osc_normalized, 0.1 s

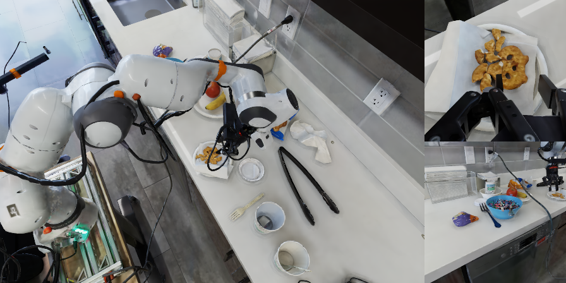R 566 -51 49, -51 29 -81, 49 87 0, 46. Camera 313 -444 880, 25 44 -86, 87 -49 0

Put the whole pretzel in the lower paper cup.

[-0.009, 0.003, -0.012, -0.006, 0.005, 0.000, -0.05]
